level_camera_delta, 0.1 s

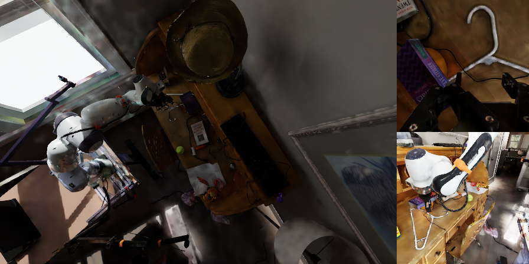R -232 1202 419, 39 91 -13, -89 41 18, 62. Camera 1302, 0 99 16, 100 0 0

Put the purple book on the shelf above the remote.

R517500498488500478501
